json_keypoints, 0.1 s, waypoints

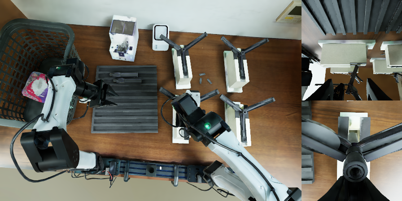R 231 -115 186, 41 0 -91, 3 -100 1, 19. L 267 179 185, 0 -71 -71, 100 1 -1, 35. Camera 51 20 897, 30 2 -95, 7 -100 1
{"right": {"points": [180.8, -115.0, 294.9, 230.0, -95.7, 185.4, 231.1, -134.3, 185.9]}, "left": {"points": [266.8, 264.0, 269.9, 294.5, 179.8, 184.5, 239.3, 178.9, 185.3]}}

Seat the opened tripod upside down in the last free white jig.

{"right": {"points": [188.0, -109.9, 282.9, 232.4, -104.4, 171.1, 232.9, -124.3, 172.1]}, "left": {"points": [266.4, 263.6, 269.9, 294.8, 179.7, 184.4, 239.2, 178.4, 185.2]}}
